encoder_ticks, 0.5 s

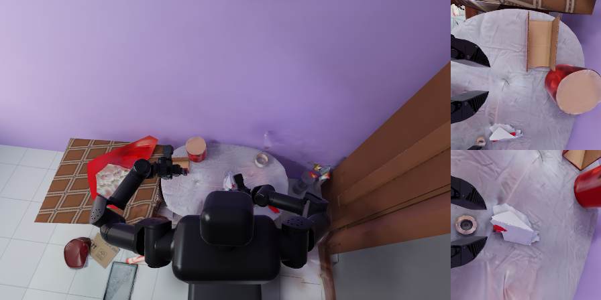R joints -39 -42 81 -106 -84 26 -44, 374 -61 60, 46 26 -85, 41 -91 -5, 42. L joints -30 60 -33 -103 131 57 59, 419 251 205, 24 -24 -94, 1 -97 24, 38. Camera -89 12 1426, 48 -1 -88, 0 -100 1
1607,1567,2970,837,1094,2345,1545,42,1712,2726,1675,872,3535,2698,2723,38

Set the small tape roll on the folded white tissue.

1630,1535,2989,808,1201,2342,1586,43,1712,2726,1675,872,3535,2698,2723,39
